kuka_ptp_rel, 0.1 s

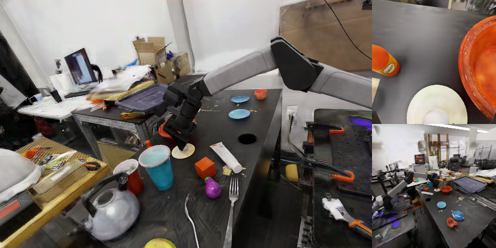R joints 10 154 136 -35 1 0, 612 102 41, 59 9 -80, 15 -99 1, 46. Camera 229 544 439, 55 -69 -47, -83 -51 -22

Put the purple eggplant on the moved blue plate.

PTP_REL {A1 0.85, A2 -2.55, A3 -2.24, A4 -1.23, A5 1.28, A6 3.47}
GRIP(46.2)
